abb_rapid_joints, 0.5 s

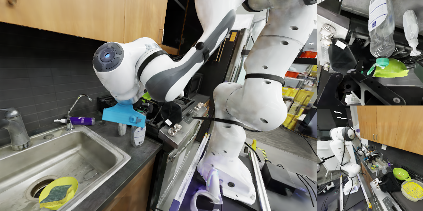R joints 34 -12 3 -150 -50 111 137, 379 74 361, 26 -70 -67, 94 35 0, 88. Camera 64 504 607, 41 -83 -37, -86 -49 14
MoveAbsJ [34.3,-11.8,2.5,-149.8,-50.0,111.5,136.8], vmax, fine, tool0;
g_MoveTo 88.2;

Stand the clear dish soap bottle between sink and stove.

MoveAbsJ [33.8,-11.2,2.7,-149.5,-50.2,111.6,136.9], vmax, fine, tool0;
